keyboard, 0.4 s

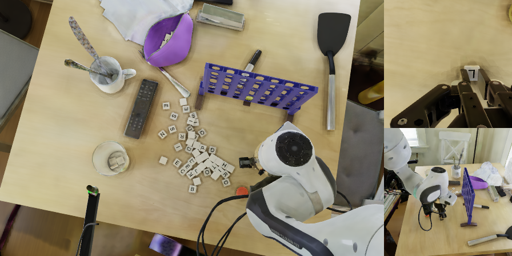R 191 1037 75, -1 100 0, -100 -1 -8, 17. Camera 1051, 1 99 17, 100 -1 0

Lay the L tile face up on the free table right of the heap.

> r1 z15
